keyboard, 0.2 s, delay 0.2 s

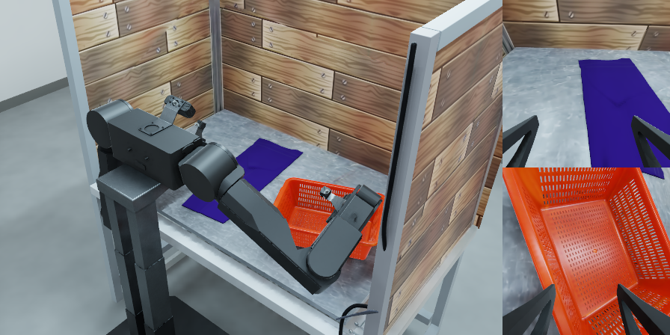R 265 1049 1254, -25 76 60, 60 -36 71, 65. L -148 1076 1723, 61 33 72, 77 -3 -64, 99. Camera 1208, 0 56 83, 100 0 0

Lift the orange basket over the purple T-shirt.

R> d3 f3 s10 k2 q4 l1
